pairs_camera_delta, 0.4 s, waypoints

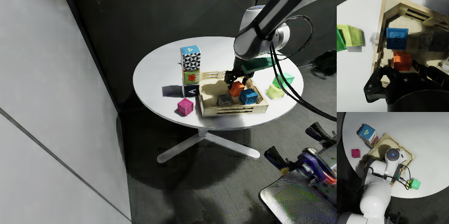R 342 -128 816, 9 70 71, -96 25 -13, 75. Camera 568, -9 -70 -71

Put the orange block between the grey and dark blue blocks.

position x=+1 y=+0 z=-1 rotation rx=-0.1 ry=+0.0 rz=+0.2 grip=-1
